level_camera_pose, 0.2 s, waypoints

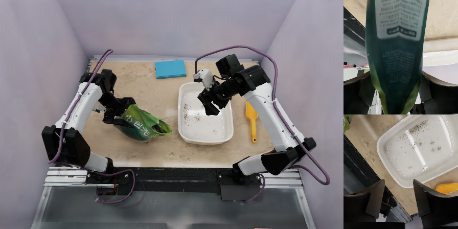R 162 652 403, -42 88 23, 54 4 84, 60. L -166 732 388, 36 93 -11, 28 0 96, 73. Camera 929, 0 87 49, 100 0 0
R541663351458588523554504584060 L458683347536593489528500596073

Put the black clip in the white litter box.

R552670365460590519544500590060 L455686345555581481529503596033
